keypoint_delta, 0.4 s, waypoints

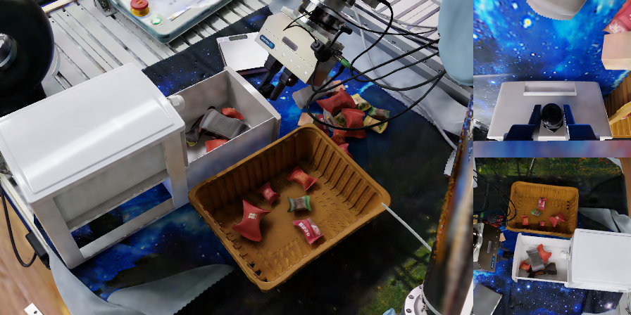R 68 648 659, -49 80 -35, 58 0 -82, 25. Camera 724, 1 79 61, 100 -1 0

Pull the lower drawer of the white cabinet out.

R500500500489500516511500484
